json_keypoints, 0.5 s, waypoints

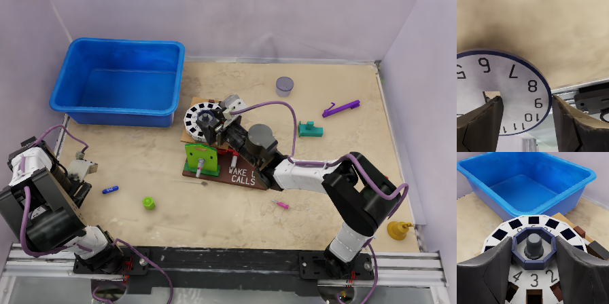R 348 58 218, 69 72 7, 73 -69 0, 45. L 117 449 53, -12 0 -99, -34 -94 4, 52. Camera -158 -1 963, 47 0 -88, 2 -100 2
{"right": {"points": [266.0, -29.2, 209.3, 324.8, 80.0, 217.6, 371.9, 35.3, 217.5]}, "left": {"points": [131.7, 448.9, 171.6, 104.7, 415.5, 53.9, 129.1, 483.2, 51.1]}}

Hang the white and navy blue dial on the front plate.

{"right": {"points": [265.9, -28.9, 198.5, 329.7, 75.5, 206.9, 366.4, 40.9, 206.8]}, "left": {"points": [138.5, 452.4, 182.2, 118.3, 427.7, 62.9, 138.1, 482.7, 62.5]}}
